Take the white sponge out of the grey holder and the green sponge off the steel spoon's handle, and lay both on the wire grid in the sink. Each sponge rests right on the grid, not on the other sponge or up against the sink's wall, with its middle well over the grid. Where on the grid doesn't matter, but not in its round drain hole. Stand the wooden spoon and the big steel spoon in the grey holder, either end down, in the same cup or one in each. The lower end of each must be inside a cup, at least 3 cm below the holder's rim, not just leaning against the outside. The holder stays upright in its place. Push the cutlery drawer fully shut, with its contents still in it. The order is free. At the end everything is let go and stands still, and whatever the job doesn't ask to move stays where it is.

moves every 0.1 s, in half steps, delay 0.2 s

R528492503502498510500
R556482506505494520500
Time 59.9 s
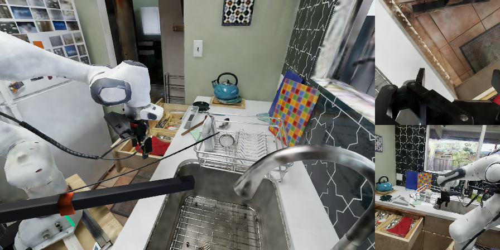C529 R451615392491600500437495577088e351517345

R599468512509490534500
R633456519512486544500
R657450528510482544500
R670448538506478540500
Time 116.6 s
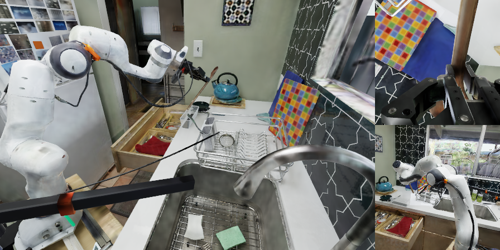C529 R527563496590544500478546586020e394526405

R439430412524516455490
R454462402522514453490
R466488393520512453490
R478512385518512451490
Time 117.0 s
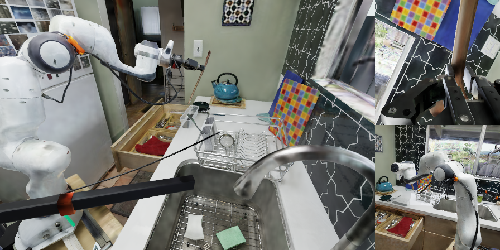C529 R521548488598517495498539592020e388520397

R483526381516510449490
R484532383516508449490
R484532385516508449490
R482526399514506457490
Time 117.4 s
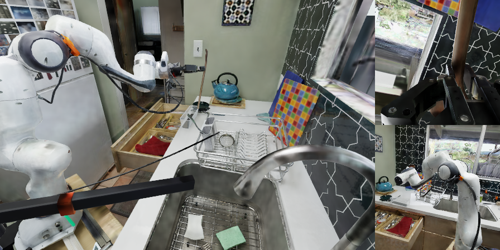C529 R522549474599487489515530594020e386519394

R483522413511506462490
R484516441507504478490
R485512463504502488490
R485506477
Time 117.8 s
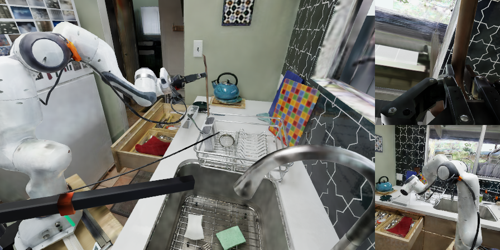C529 R522552462593466484524520595020e387519395

R485502479
R485502479
R485504479
R485504481
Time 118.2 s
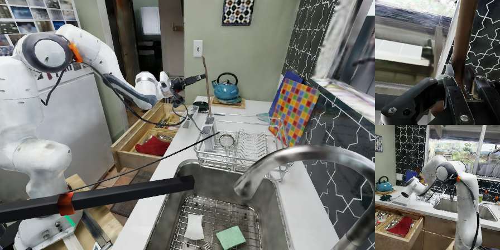C529 R522552462592464484524519595020e387519396

R487504484
R490500490
R492498494
R494498498
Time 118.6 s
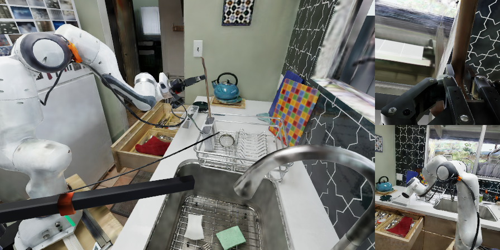C529 R521552460592465483524519595020e387519394

hold
hold
R502500504
R504500502
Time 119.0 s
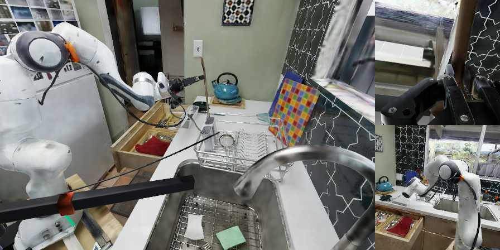C529 R520552459592465484524518595020e386518393

R504500502
R504500502
R504500502
R504500502
R504500502
R508526504496500496490
R512554504496500492490
R514580501496500492490
R516598499500498494490
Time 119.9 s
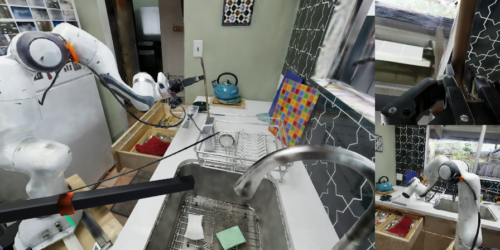C529 R520555459592464484524521595020e387520396

R518602499
R518598497
R516582497
R514570495506500498490
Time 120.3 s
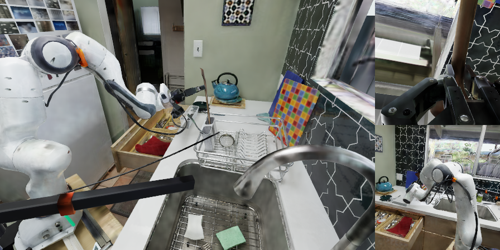C529 R522568459592463486524522594020e389523402

R512558496506500498490
R514554495508502500490
R512538496508502500490
R510522496508502500490
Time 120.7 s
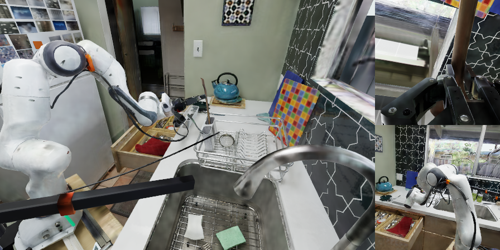C529 R523579459592462487523524594020e390527408

R510510496510502500490
R508504496510502500490
R508502494510502500490
R508504494508502500490
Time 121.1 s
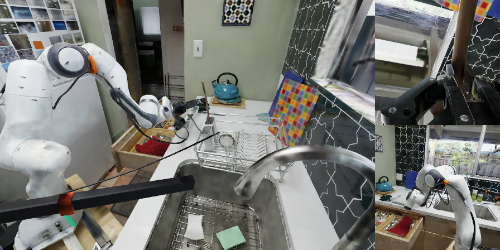C529 R523580459591462487523523595020e391528410

R506504496506502500490
R504504498
R502504500
hold
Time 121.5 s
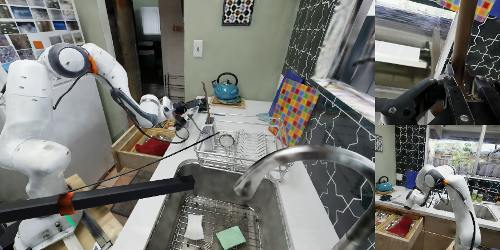C529 R524581459591462485524521595020e391529410

hold
hold
hold
hold
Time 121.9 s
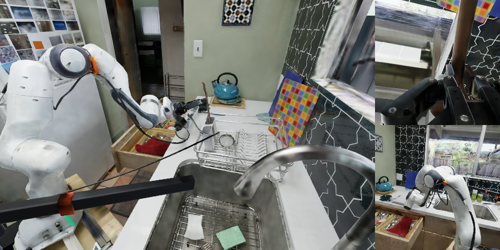C529 R524581459591462485524520595020e392529411

R500498500500500500527
R500500500500500500527
R500500500500500500527
R500500500500500500517
R472504503500500500507
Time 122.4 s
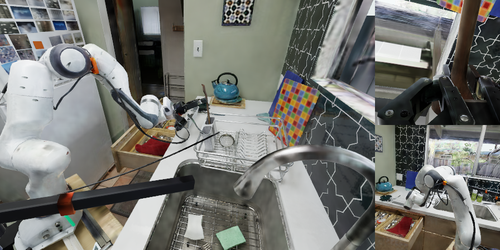C529 R524581459591462485524520595039e392529411

R444506508
R413514515500500502500
R391518516500500506500
R379538527503500518460
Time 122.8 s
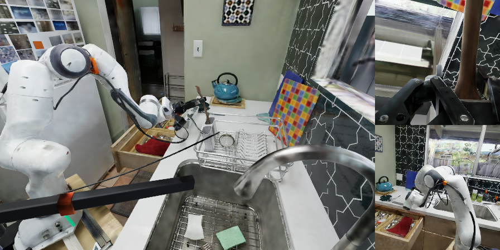C529 R520581461591461484525519595046e390529411

R375556533505500530460
R378576545508502544460
R382590553508502552468
R388600560510500558478
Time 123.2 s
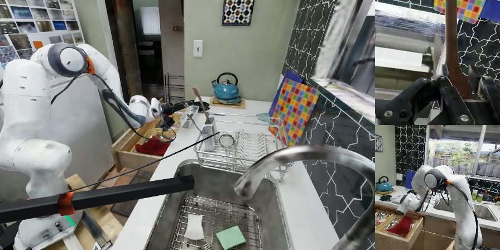C529 R501592468595474481523517596017e385527411

R394604564510500562488
R400604568512500562500
R401602572512500560500
R395598570512500558500
